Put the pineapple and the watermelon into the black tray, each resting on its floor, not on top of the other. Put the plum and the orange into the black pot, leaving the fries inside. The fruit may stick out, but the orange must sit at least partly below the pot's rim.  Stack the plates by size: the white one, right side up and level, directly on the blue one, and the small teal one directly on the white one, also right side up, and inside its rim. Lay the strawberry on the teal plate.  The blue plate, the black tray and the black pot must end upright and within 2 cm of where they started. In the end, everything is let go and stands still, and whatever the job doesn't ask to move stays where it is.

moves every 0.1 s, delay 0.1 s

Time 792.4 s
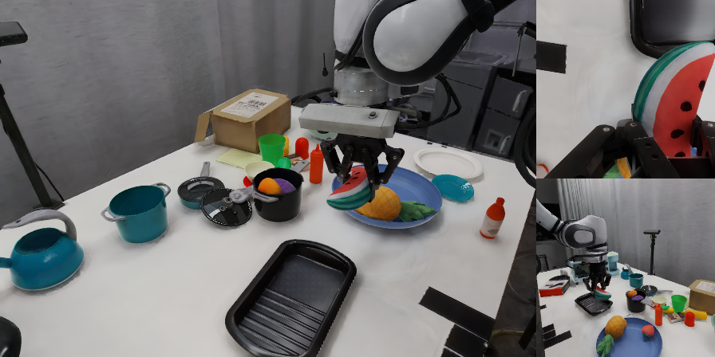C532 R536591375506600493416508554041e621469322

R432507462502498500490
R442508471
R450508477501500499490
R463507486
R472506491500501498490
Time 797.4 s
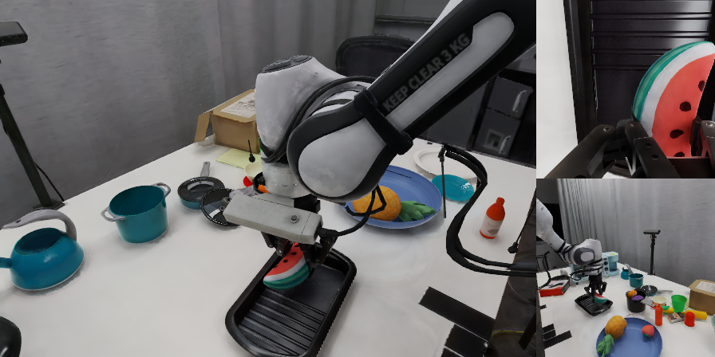C532 R511617357507600497414507550040e597485320

R492518502
R493514501
R494511500
R495508500
R495507500
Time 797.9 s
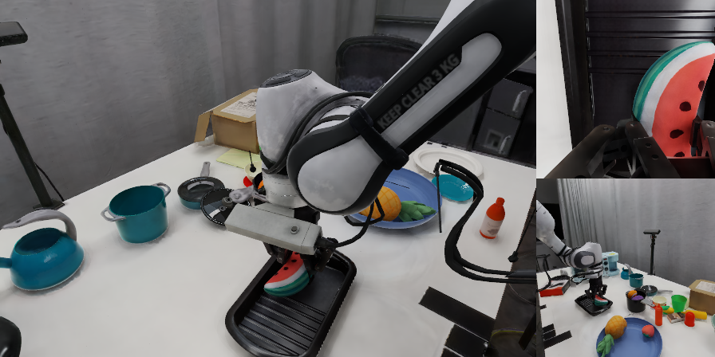C532 R511620357507600497414507550040e596486321

R495507500
R495507500
R494507500
R495506501
R496505501
R497503501
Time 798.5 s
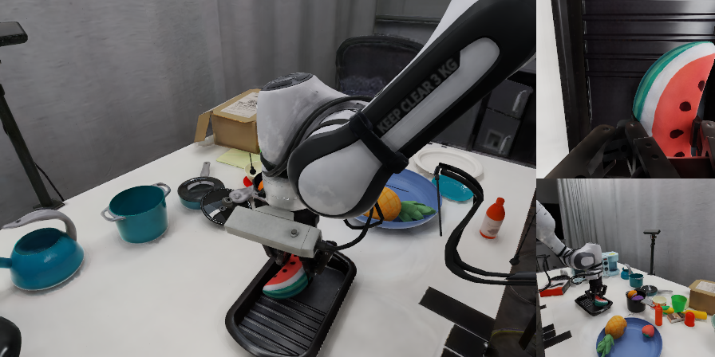C532 R510622357506600497414506550040e595487321

R497501501
R497499501
R497499501
R498499501
hold
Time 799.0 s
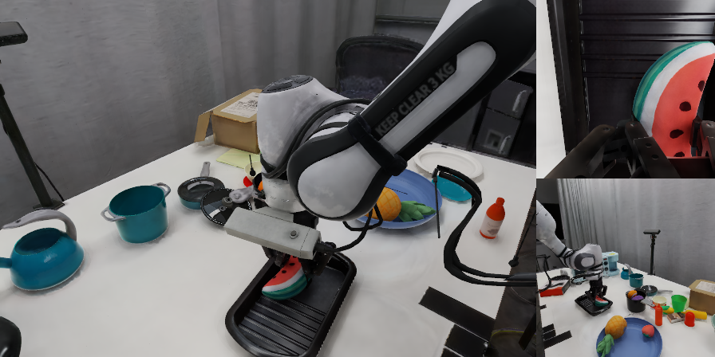C532 R510622357505600497414506550040e595487321

hold
hold
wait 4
R501499499499500500520
R501499499499500500520
R501499499499500499520
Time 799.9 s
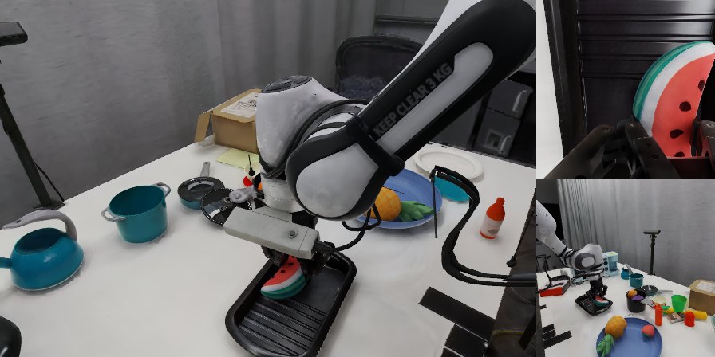C532 R509622357505600496414506550048e595487321

R501499499500500499512
hold
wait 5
R502495500
R503491500
R503478500
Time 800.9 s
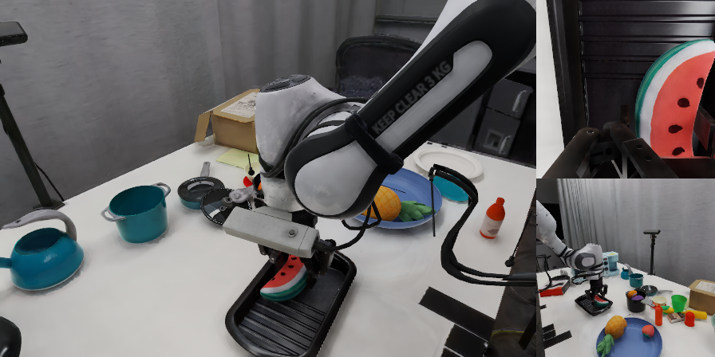C532 R509622357506600496414507550060e595487321

R503465500
R505447501501499500500
R507434503501497500500
R513432510502491500500
R519435515502485501500
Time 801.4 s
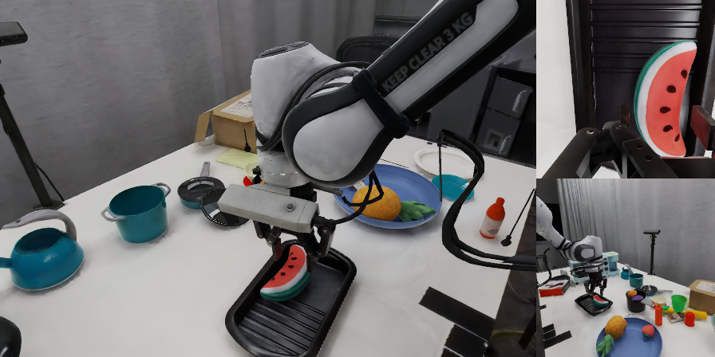C532 R509609357505600495413507549060e600483321

R528451524502474501500
R537467531502466501500
R546484536502459501500
R552495538501454501500
R554499537501451502500
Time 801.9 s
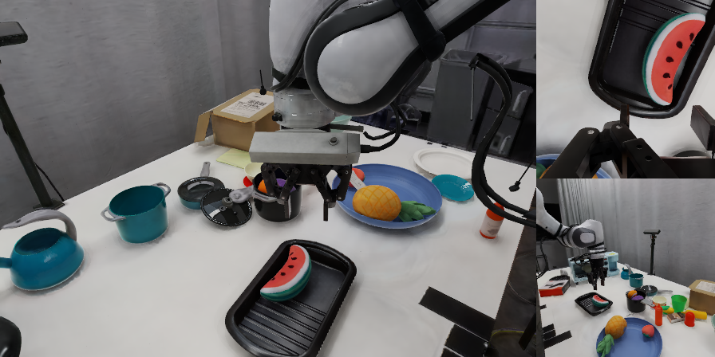C532 R518593368506600498401506509060e611474322

R552500537501449503500
R550499535502448504500
R549498534502448504500
R548498534501447504500
R548498534501447504500
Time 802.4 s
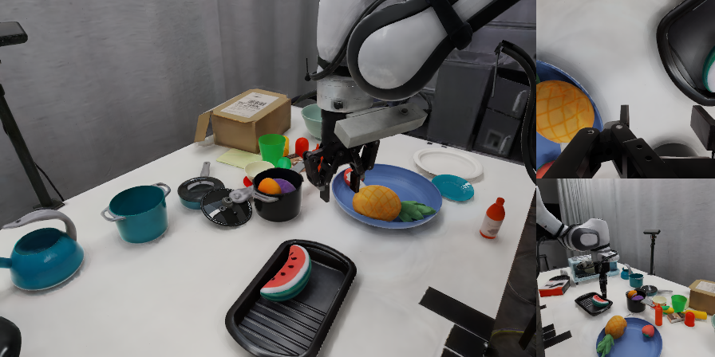C532 R533594382505600499411504454060e618471325

R547498534501448504500
R546498534501449504500
R542499530501452504500
R538499526501456504500
R530499520501463504500
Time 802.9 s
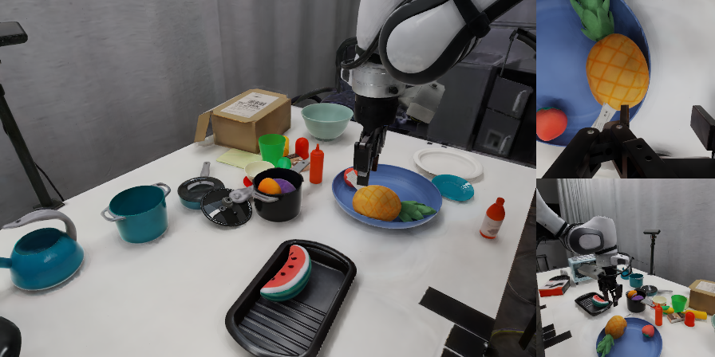C532 R549594397503600499456501410060e624469329

R524499515500469504500
R516499509500477504500
R511499504501484504500
R506499500501490503500
R503499497501495503500
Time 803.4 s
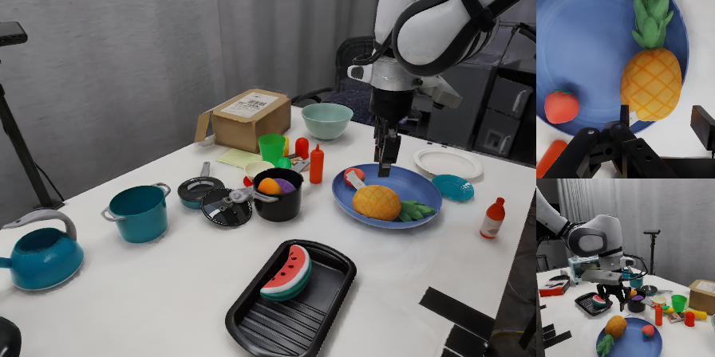C532 R557594405503600498488499401060e627469330

R502499496501497503500
R502499496501498503500
R502499496501499503500
R502499496501499503500
R502499497502500503500
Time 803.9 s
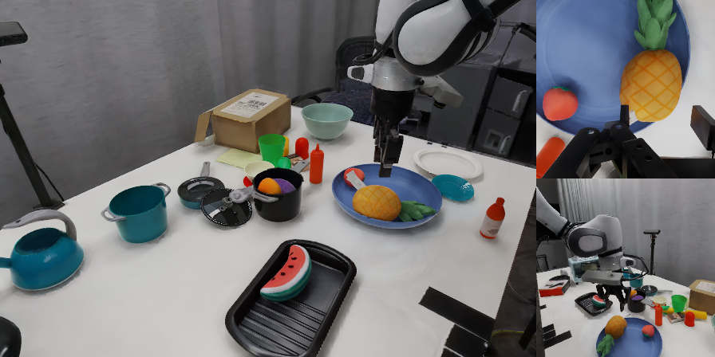C532 R557594404502600498491499400060e628468330

R502499497
R502499498
hold
hold
hold
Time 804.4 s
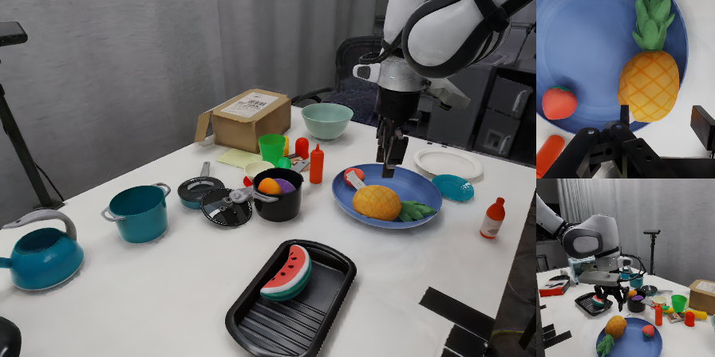C532 R558593403500600500491500400060e629467329

R498501501
R498501501
R499501501
R499501502
R499501502
R499501502
R499501502
R499501502
R499501502
R499501502
R499501501
R499501501
R498500501
R498500502
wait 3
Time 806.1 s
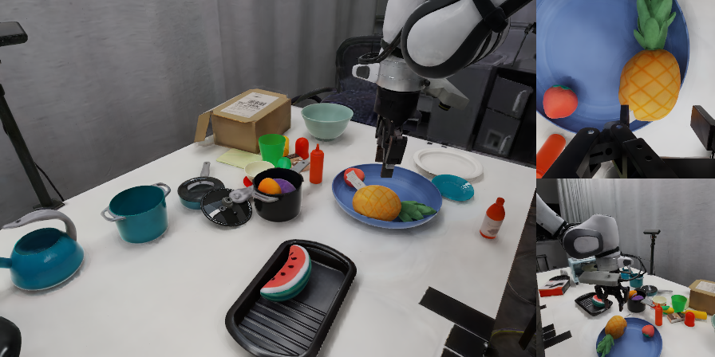C532 R558593404500600500491500400060e629468329

hold
hold
hold
R500500499499503500528
R500501500499505500528
R497509502499509500524
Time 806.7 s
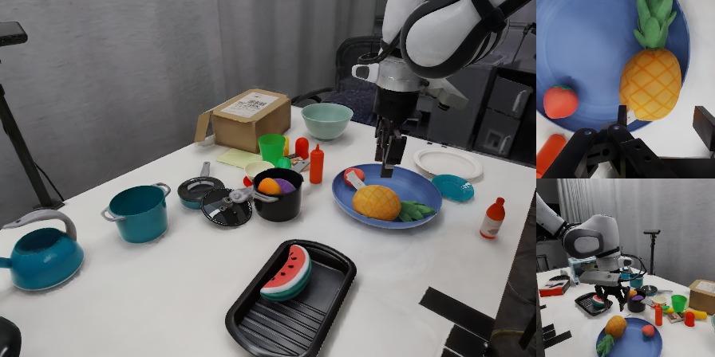C532 R557593404500600500490500401068e628468329

R495516504499511499515
R495528504500510499505
R496537504500507500500
R496542503500504500500
R497542501
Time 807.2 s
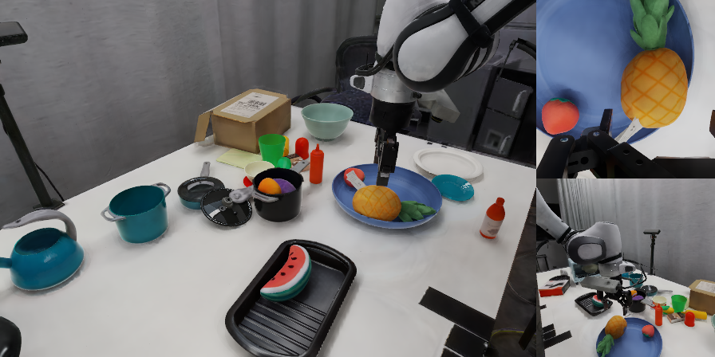C532 R557600404500600499480499402088e625470332

R497537501
R497531500
R497524500
R497519500
R498513500
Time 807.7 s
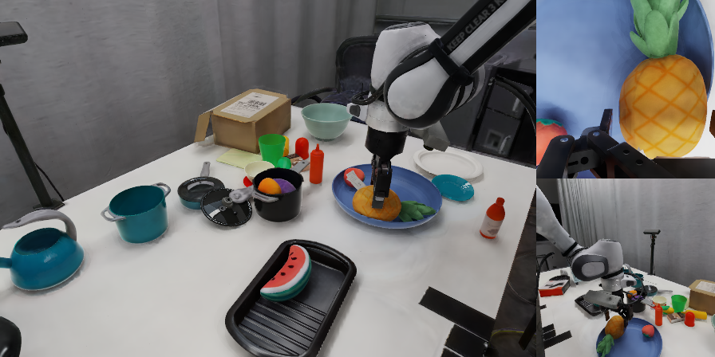C532 R557613404501600499478499402088e619475337

R498509500
R500504499
R501502498
R501500498
R501500498
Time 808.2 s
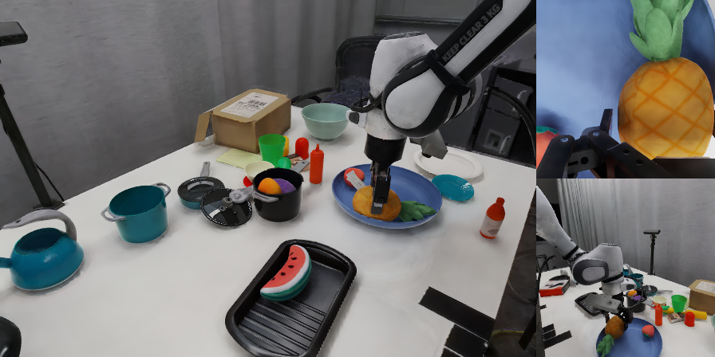C532 R557616404501600499478499402088e617476338

R501500498
R501500498
R501500498
R501500497
R502500497
R502500497
R502499498
R501498499
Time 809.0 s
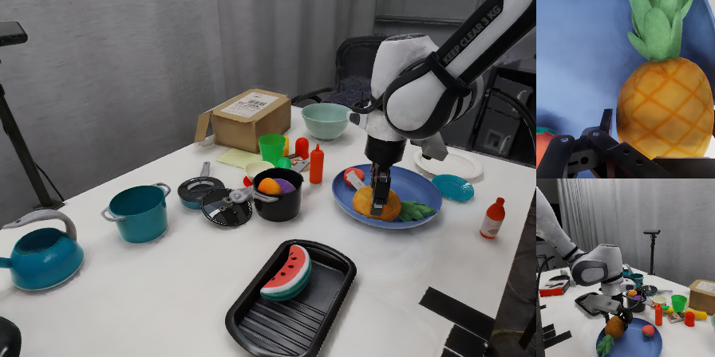C532 R557617404501600499478500403088e618476338

R501497499
R501497499
R501497499
R501497499
R501498499
hold
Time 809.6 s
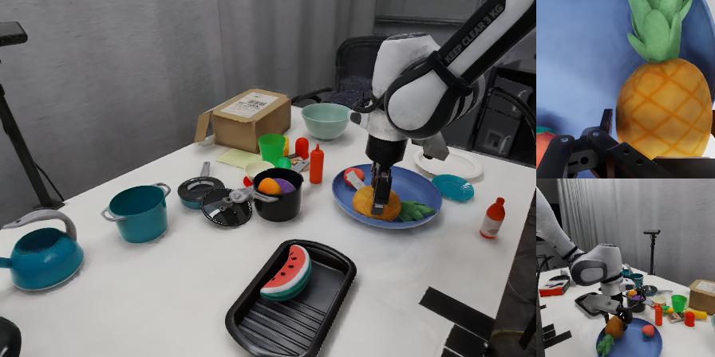C532 R557616404500600500478500402088e618476338

hold
hold
hold
hold
R499500500500500500460
R499500500500500500460
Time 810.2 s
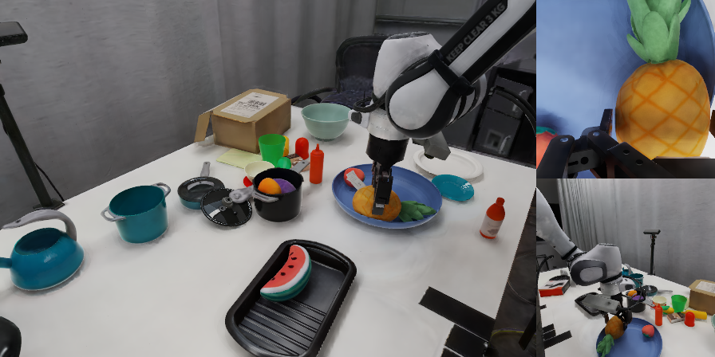C532 R557616404500600500478500402086e618475338

R499500500500500500460
R500501500500500500460
R500502500500500500460
R500502500500500500460
R500502500500500500460
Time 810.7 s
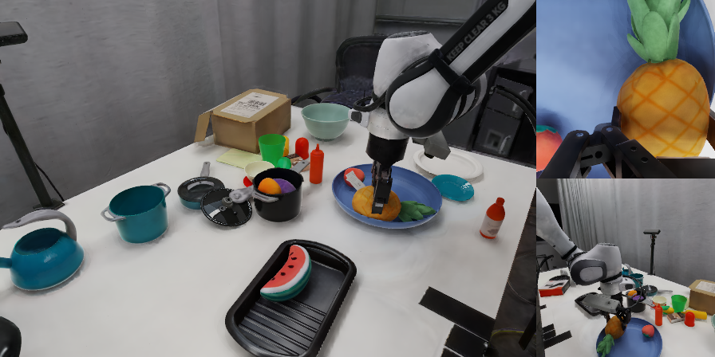C532 R557616404500600500478500402072e619475337

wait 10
R501497499
R502492498
R502478498
R502464498
R501449497
R500439496
R494444487500496499490
R488454479500492498490
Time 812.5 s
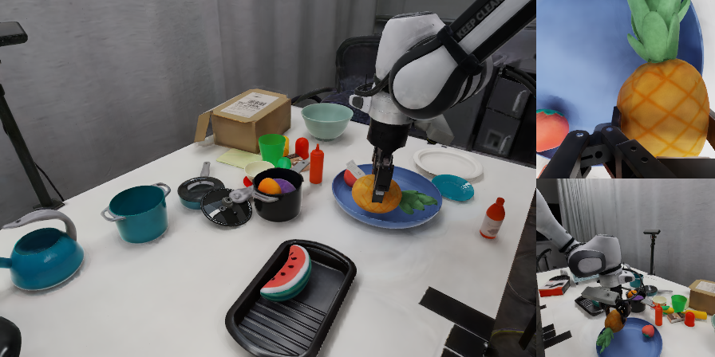C532 R556607403498600500478499402072e622472334

R476470463500485497490
R468482451501480497490
R459490439501475497490
R456492432501472497490
R454492429502470497490
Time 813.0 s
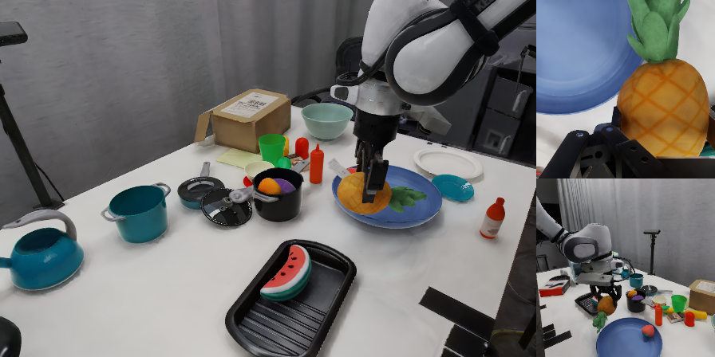C532 R543599388497600498499498400072e624469328

R454491430502470497490
R453491432502470497490
R451491435503470497490
R450492440503471497490
R450494444503472497490
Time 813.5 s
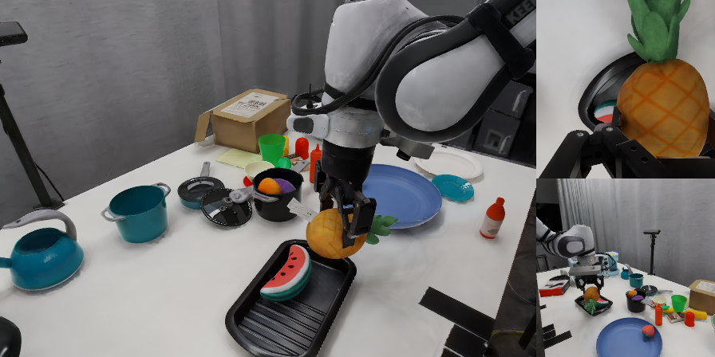C532 R525598358498600498536499407072e620470322

R455495454502475497490
R459496462502478497490
R466501475502483497490
R471505484503487497490
R479516495503492497490
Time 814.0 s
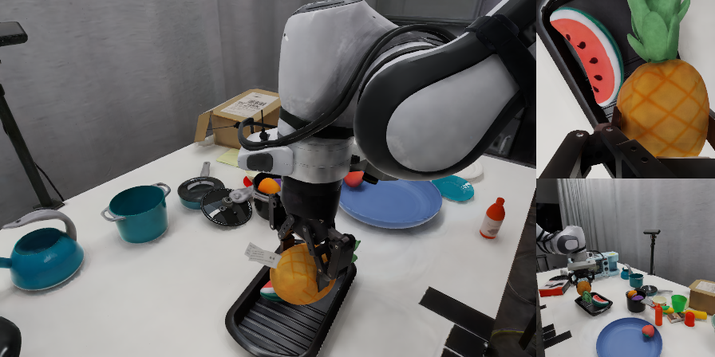C532 R509599337498600497562499421072e612473320

R485525502503495497490
R490530506503497498490
R490531508503498499490
R491527508503498500490
R491523509504499500490
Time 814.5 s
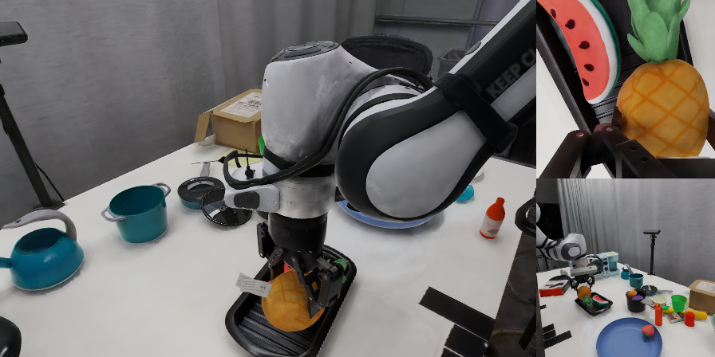C532 R508609335500600496564497424072e606478322

R491517510504499500490
R491513510504499500490
R494508509504500499490
R496506508504500499490
R497503507504500499490
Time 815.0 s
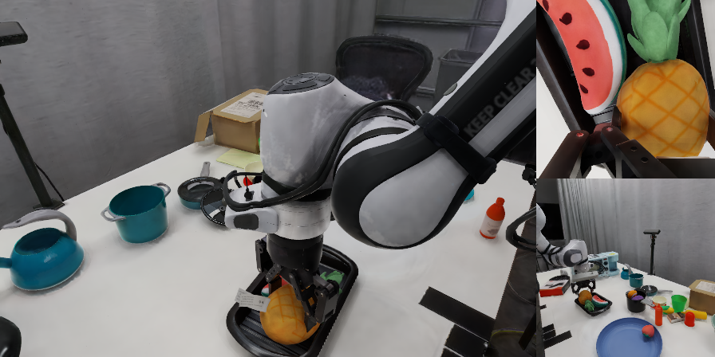C532 R507616335500600496565497424072e602481324

R498500507504500500490
R498498507504500500490
R498498507504500500490
R498498507504500500490
R498498507504500500490
R498498507504500500490
R498498507504500500490
R499498507504500499490
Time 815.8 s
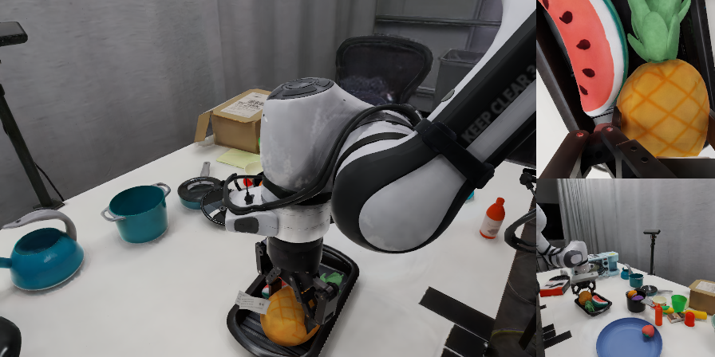C532 R507617335500600497566498425072e602482324

R499498505
R499497503
R499497502
R499497501
R500498501
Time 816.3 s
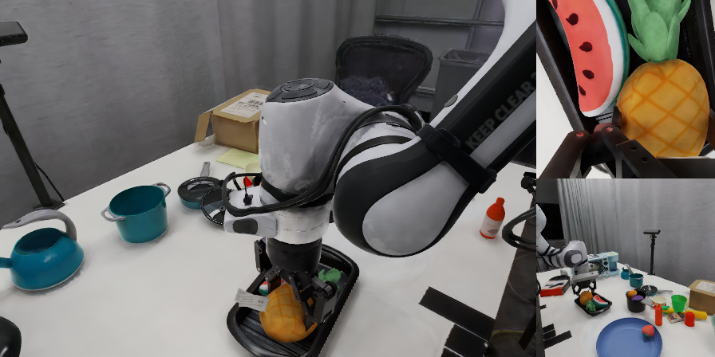C532 R507617337500600500566500425072e601482323

hold
hold
hold
hold
hold
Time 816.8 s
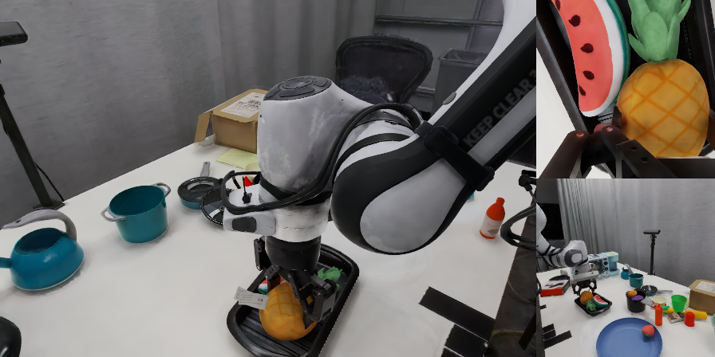C532 R507617337500600500565500424072e601482323

hold
hold
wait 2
R500500499499500501516
R500500499499500501516
R500500499499500501516
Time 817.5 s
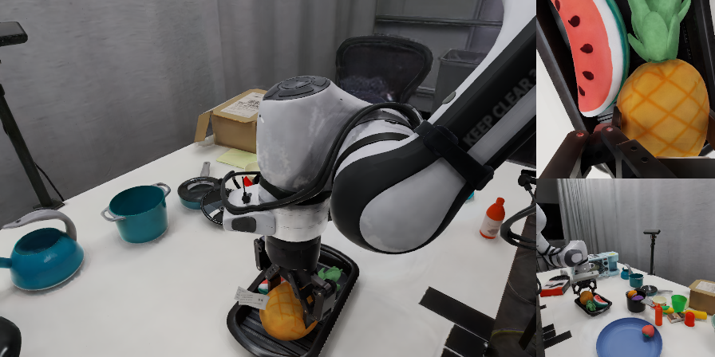C532 R507617337501600500565500424075e601482323

R500500499499500501510
hold
hold
hold
hold
hold
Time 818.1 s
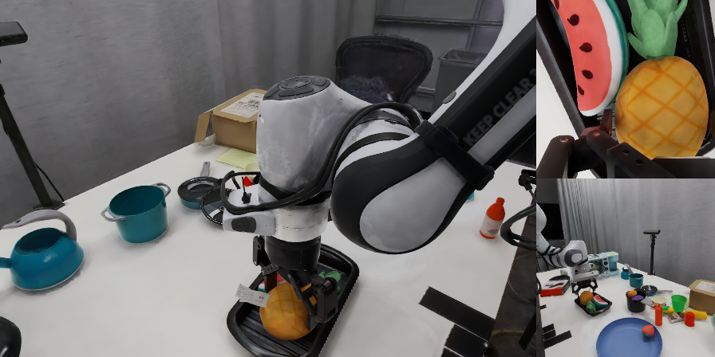C532 R507616337501600500565500424088e601482323

hold
hold
hold
hold
hold
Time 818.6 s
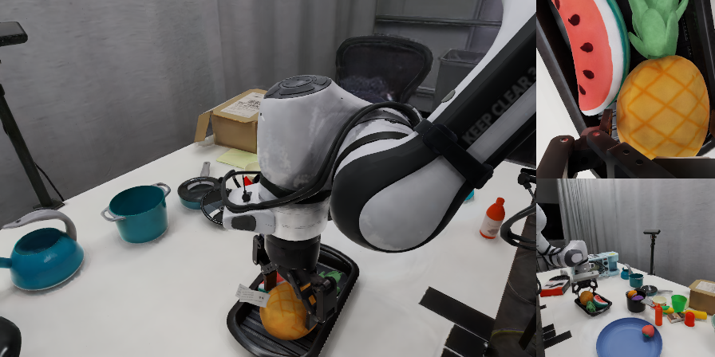C532 R506616337500600500565500424088e601482323

hold
hold
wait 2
R502494500
R503489499
R503475499
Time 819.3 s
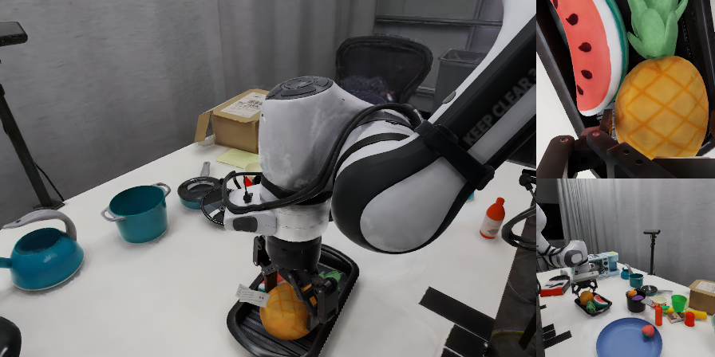C532 R507616337500600499565500424088e602481323

R504463499
R506449502500502498500
R508440506500503498500
R513444518500508497500
R517453529500513498500
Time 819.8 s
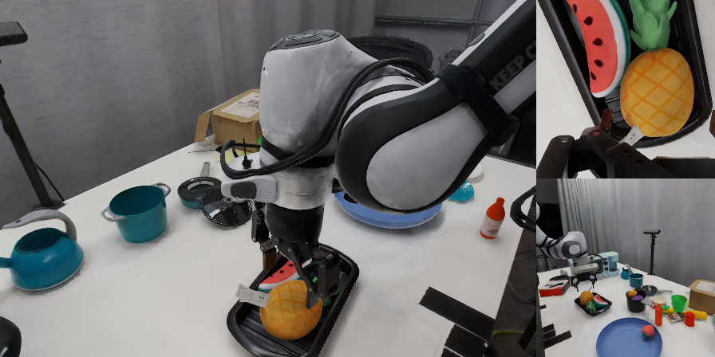C532 R506603338498600500564501423088e608476322

R526471547500522497500
R533487562500530497500
R540497574500537497500
R544501579499540497500
R544501580499542497500
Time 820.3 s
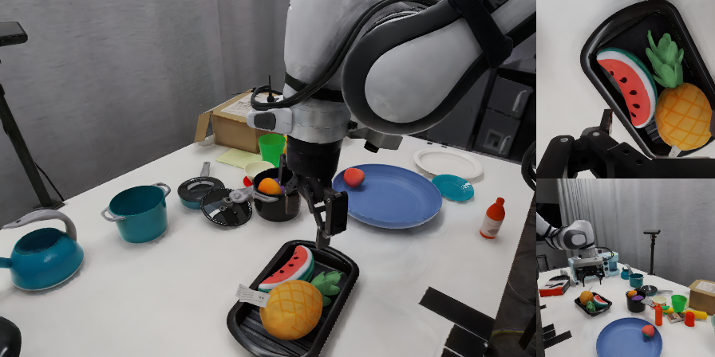C532 R517594361498600500535500406088e616472324

R542500579500542498500
R541499578500542498500
R539498577500542498500
R537498578500543498500
R534498580499543499500
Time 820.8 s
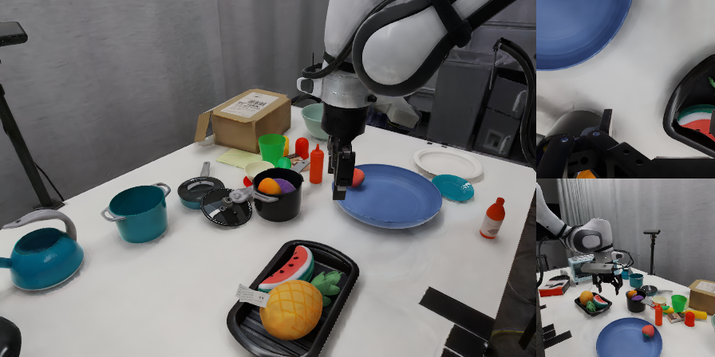C532 R534594392499600500485500401088e619472330

R532500582499543498500
R531502583498542498500
R527504579498539497500
R524505574498537497500
R517506562498531497500
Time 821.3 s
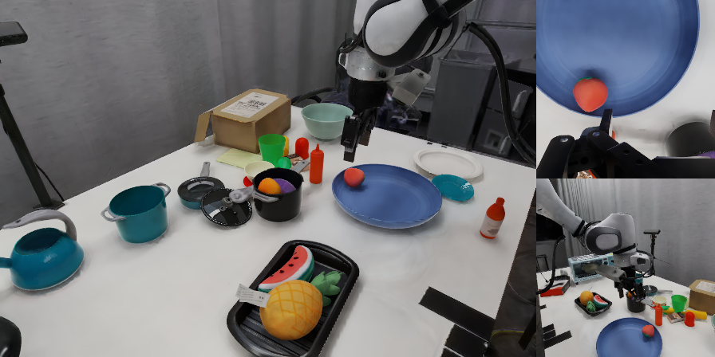C532 R547592419497600500443499418088e620474337

R512505553498527497500
R506505539498520496500
R502504529499515496500
R498503518499510497500
R496503510499507497500
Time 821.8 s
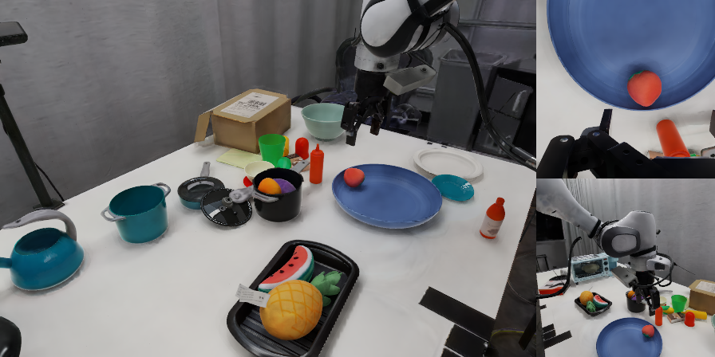C532 R554593435497600501424498436088e618479344

R496502506498505497500
R497502505498504497500
R497501505499503497500
R498502505499503497500
R498502505499502497500
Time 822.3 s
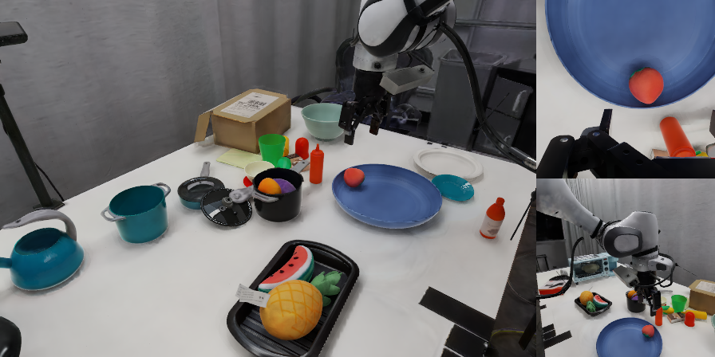C532 R553593436498600500421498438088e617480345

R498501504
R498500503
R499500502
hold
R502499499
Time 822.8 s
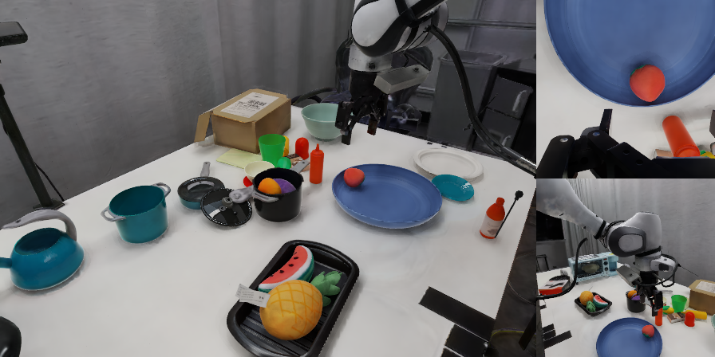C532 R552594437499600499420499440088e616482346

R503499499
R503499499
R503499499
R502499499
R502499498
R501499498
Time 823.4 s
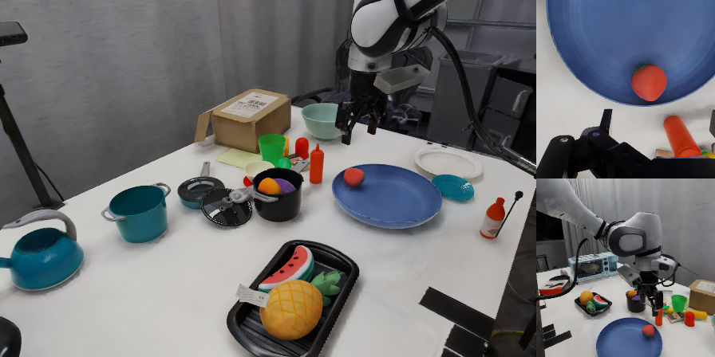C532 R552594437500600499421500439088e615482346

R501499498
R501499498
R501499498
R501499498
R501499498
R501499498
R501499498
R501499498
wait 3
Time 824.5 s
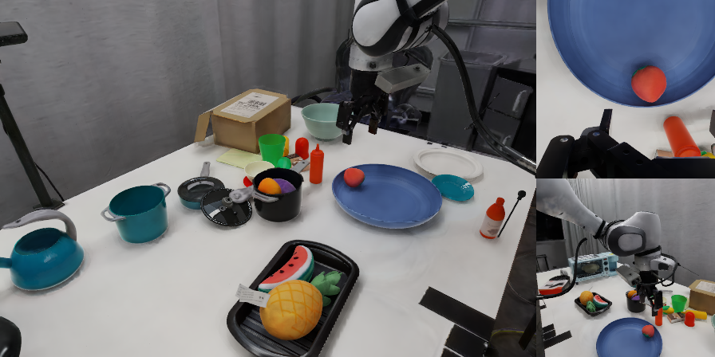C532 R553593437500600499421500439088e616482346

hold
hold
hold
R498504501500498500476
R497508502501495500476
R496519503501492500480
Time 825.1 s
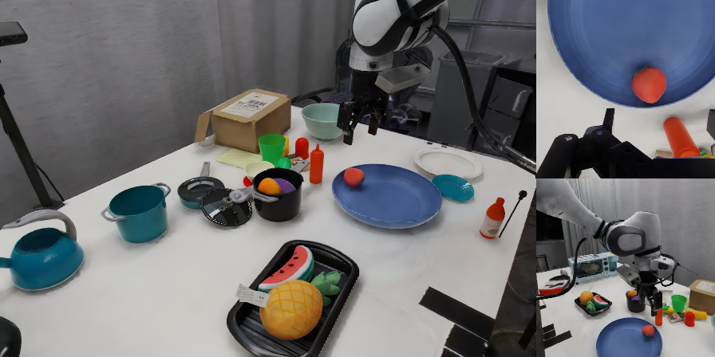C532 R553594436501600499421500439074e615482346

R496530505501490501490
R496541507501492501500
R497549509501494501500
R497550509501496501500
R496547510501497502500
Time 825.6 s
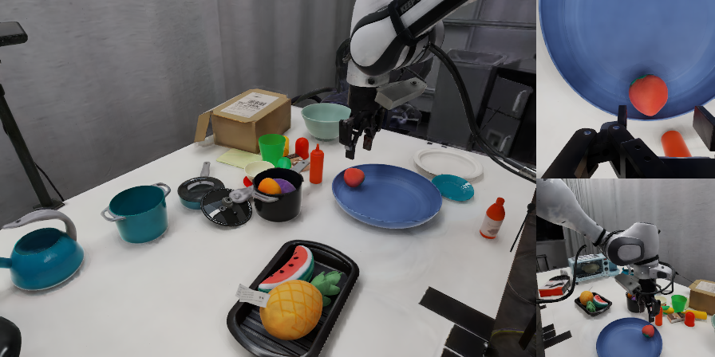C532 R553603435502600499425501434064e614484348

R496541509500497502500
R495535509500497503500
R495529509500498503500
R494524509500498503500
R494519508500498503500
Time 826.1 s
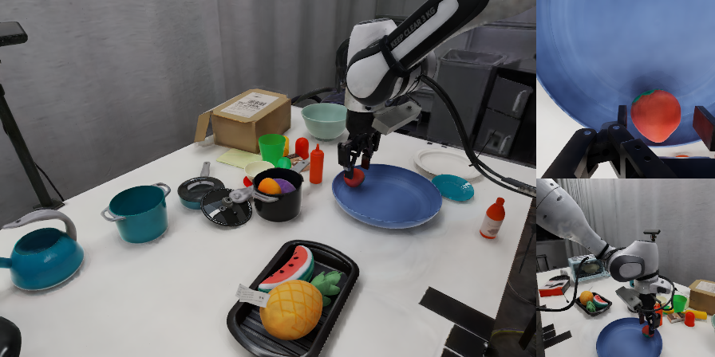C532 R554615435503600499426502433064e611489351

R494515508500498504500
R495511507501498504500
R496508506501499504500
R496507506500499504500
R496507505500499503500
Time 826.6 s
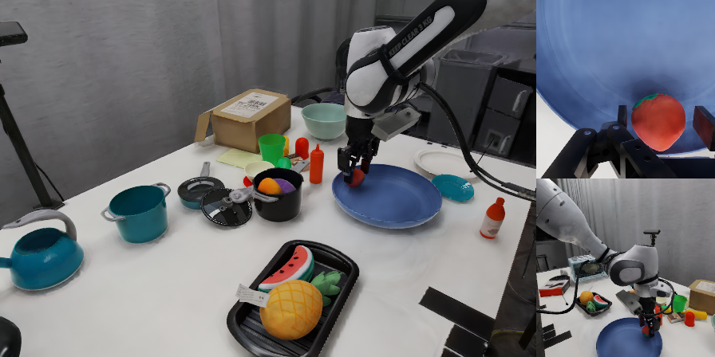C532 R553618435503600500426502433064e610491352

R496506505500499503500
R496506505500499503500
R496506505500499503500
R496506505500499503500
R497505504
R498504503
R498501502
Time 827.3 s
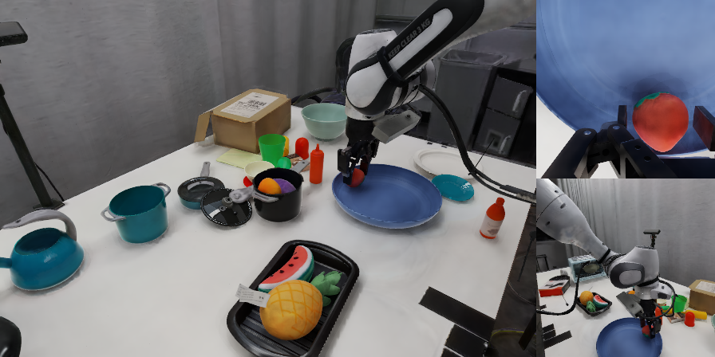C532 R553620436500600500426500433064e610491353

R498499501
R498498501
R498498501
R499499501
hold
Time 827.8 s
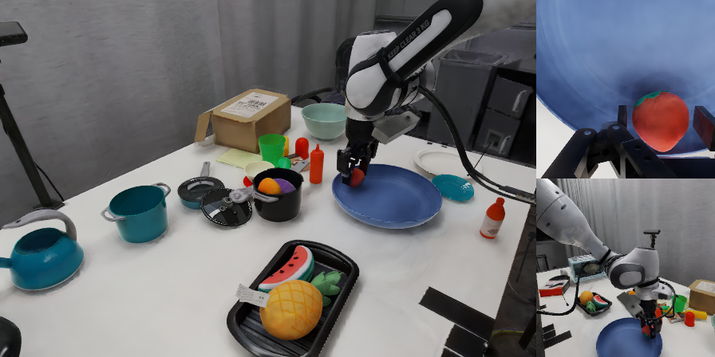C532 R553620437500600500426500432064e610492353

hold
hold
hold
R500500500499500500460
R500500500499500500460
R500500500499500500460
